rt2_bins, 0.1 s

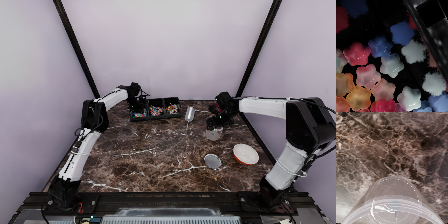R 367 -281 79, 33 11 -94, 30 -95 0, 93. L 554 196 34, 30 -20 -93, -37 -92 8, 20. Camera -173 2 651, 76 0 -64, 0 -100 0

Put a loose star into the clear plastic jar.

0 128 128 128 128 127 129 16 127 128 128 128 129 128 218
